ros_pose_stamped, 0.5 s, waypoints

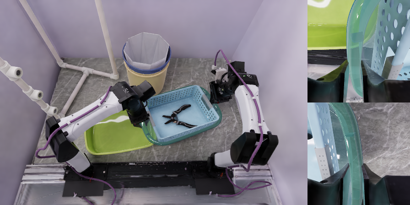R 285 -304 193, 37 22 -90, 27 -96 -13, 19. L 168 33 197, 15 -15 -98, 32 -93 20, 19. Camera -170 16 954, 51 -4 -86, -2 -100 3
right_pose: {position: {x: 0.2847, y: -0.3043, z: 0.1930}, orientation: {x: -0.968, y: -0.118, z: -0.202, w: 0.091}}
right_gripper: {position: 0.0189}
left_pose: {position: {x: 0.1681, y: 0.0331, z: 0.1974}, orientation: {x: 0.979, y: 0.171, z: 0.062, w: 0.089}}
left_gripper: {position: 0.0190}

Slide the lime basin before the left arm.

right_pose: {position: {x: 0.3308, y: -0.3983, z: 0.1732}, orientation: {x: -0.945, y: -0.222, z: -0.200, w: 0.134}}
right_gripper: {position: 0.0000}
left_pose: {position: {x: 0.1562, y: -0.0916, z: 0.1772}, orientation: {x: 0.957, y: 0.271, z: 0.076, w: 0.073}}
left_gripper: {position: 0.0000}
